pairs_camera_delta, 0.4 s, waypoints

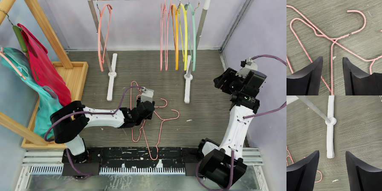R 366 -66 817, -2 -54 84, 93 30 21, 49. L 26 73 956, 35 -36 87, 92 28 -25, 36. Camera 941, -1 -49 -87

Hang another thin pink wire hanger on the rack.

R: position x=+0 y=+0 z=+0 rotation rx=+0.0 ry=+0.1 rz=-0.1 grip=+1 | L: position x=-2 y=+2 z=+6 rotation rx=+1.5 ry=-1.2 rz=-1.2 grip=-1
